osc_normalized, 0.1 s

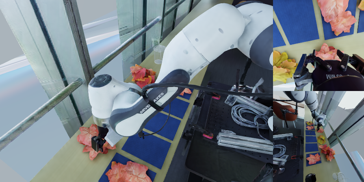R 629 383 31, 0 7 -100, 16 98 7, 90. Camera 345 637 682, 37 -64 -68, -87 -50 0

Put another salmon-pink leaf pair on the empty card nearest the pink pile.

[0.000, -0.001, 0.002, 0.000, 0.000, 0.000, -0.91]
